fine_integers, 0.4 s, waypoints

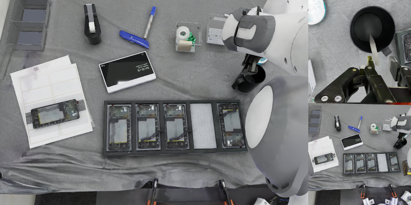R 568 -183 144, -5 -7 -100, -97 24 3, 31. Camera 154 182 899, 35 -7 -93, -1 -100 7
56837,-18324,14426,18863,-24163,368,3113

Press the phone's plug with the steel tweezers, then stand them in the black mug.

57379,-18606,14039,19173,-24117,716,3241
